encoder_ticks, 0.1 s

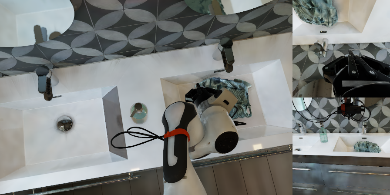R joints 3 -5 -10 -133 53 164 -66, 628 -82 323, 66 15 -74, -22 98 0, 0. Camera 294 74 1375, 25 3 -97, 12 -99 0
2084,1993,1933,534,2653,3914,1297,0

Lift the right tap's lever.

2076,2068,1897,615,2728,3866,1191,0
